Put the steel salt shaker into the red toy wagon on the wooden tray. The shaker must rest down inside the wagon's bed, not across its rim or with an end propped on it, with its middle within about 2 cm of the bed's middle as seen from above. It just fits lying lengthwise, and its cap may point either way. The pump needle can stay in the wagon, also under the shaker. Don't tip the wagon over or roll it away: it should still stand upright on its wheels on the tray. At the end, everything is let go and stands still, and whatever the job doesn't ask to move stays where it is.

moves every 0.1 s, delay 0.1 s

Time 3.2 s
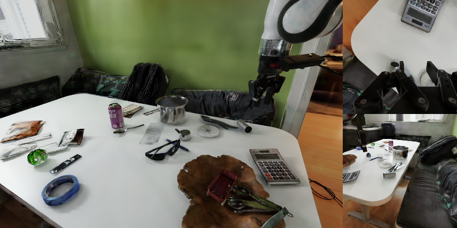C526 R581563395502600505406503465047e635431311

R502519539499507500500
R502522540499508500500
R501524541499509501500
R502526545499510501500
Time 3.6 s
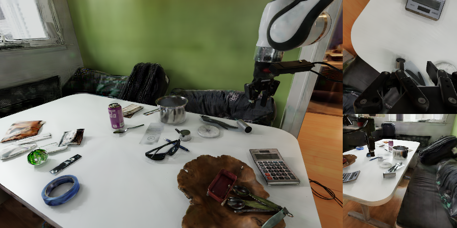C526 R583569405501600503404502471047e631434321

R501521536499508501500
R501524535498508501500
R499525533498507501500
R498524532499507501500
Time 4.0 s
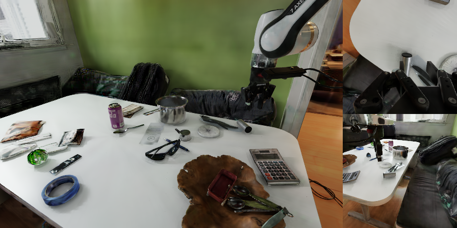C526 R584575414501600501403502478047e629439330

R498523530499507501500
R498520526499507501500
R498518521499505501500
R497515517500504501500
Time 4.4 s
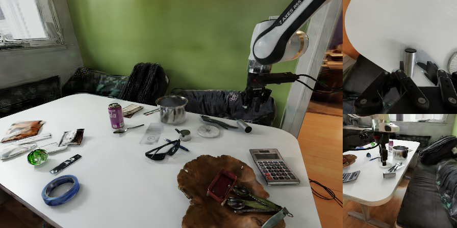C526 R585582420501600500402501482047e627444337

R497512514500503501500
R497511512
R498510512
R499509511
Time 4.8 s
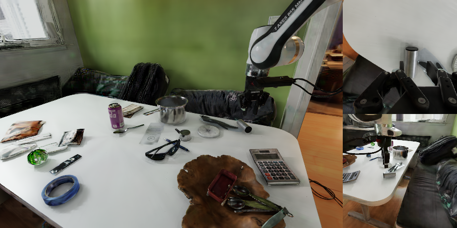C526 R585586422501600499401501484047e626447340

R499509511
R499507510
R499504509
R498502508
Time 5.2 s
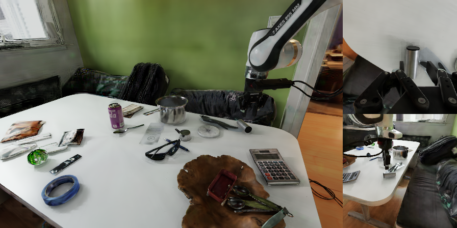C526 R585588423501600499401501484047e625448341

R498500507
R498500507
R499500507
R499501506
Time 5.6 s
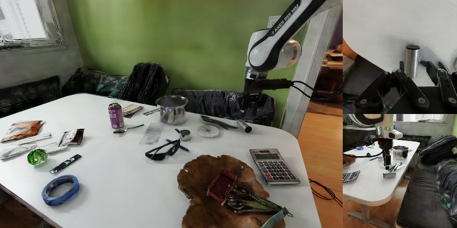C526 R585588424501600499401501484047e625448342

R500501504
R500501502
hold
hold
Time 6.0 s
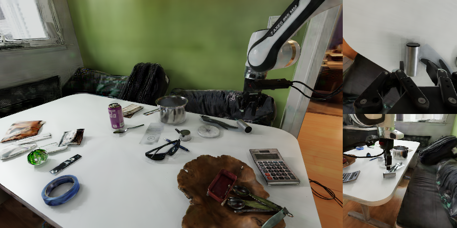C526 R585588425500600500401500485047e625449343

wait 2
R498505503
R496511507
R496521509
R496527509500499500500
R497526507
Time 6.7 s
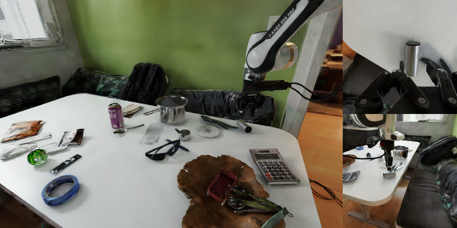C526 R584591426500600500401500486047e624451344

R498524505
R498519504
R499516503
R499513503
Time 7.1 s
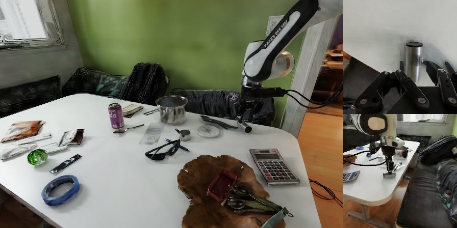C526 R583598427500600499401500486047e622455348

R499511502
R500508502
R500508502
R500508501
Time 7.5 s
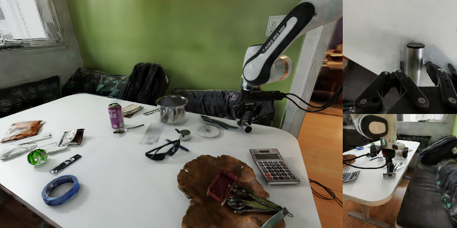C526 R583601427500600499401500486047e622457350

R500509501
R500507501
R500504501
R500502501
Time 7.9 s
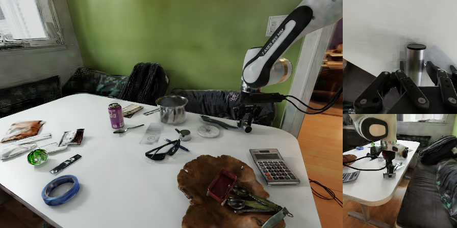C526 R583603427500600499401500486047e621459351

hold
hold
hold
R500500501501498499460
R500500501501498499460
